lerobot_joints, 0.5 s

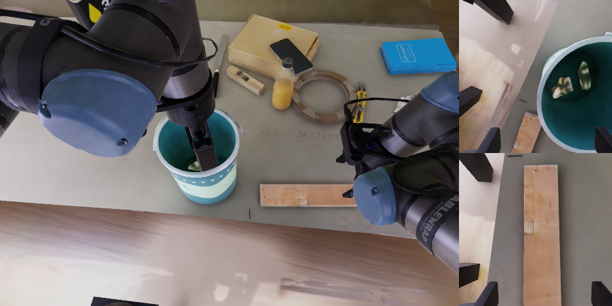R joints -67 -84 -130 -52 105 -71, 388 -200 121, -3 29 -96, 100 8 -1, 87. L joints -98 -73 -106 -91 89 -124, 342 110 315, 0 0 -100, 91 42 0, 87. Camera 86 7 759, 48 10 -87, 10 -99 -5
{"right_j1.pos": -66.9, "right_j2.pos": -83.6, "right_j3.pos": -130.4, "right_j4.pos": -52.1, "right_j5.pos": 105.4, "right_j6.pos": -71.4, "right_grip.pos": 99, "left_j1.pos": -98.2, "left_j2.pos": -72.9, "left_j3.pos": -106.3, "left_j4.pos": -90.9, "left_j5.pos": 88.6, "left_j6.pos": -123.5, "left_grip.pos": 100}

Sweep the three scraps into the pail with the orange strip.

{"right_j1.pos": -66.9, "right_j2.pos": -82.0, "right_j3.pos": -128.9, "right_j4.pos": -55.2, "right_j5.pos": 105.4, "right_j6.pos": -71.4, "right_grip.pos": 100, "left_j1.pos": -98.2, "left_j2.pos": -72.9, "left_j3.pos": -103.9, "left_j4.pos": -93.2, "left_j5.pos": 88.6, "left_j6.pos": -123.5, "left_grip.pos": 100}
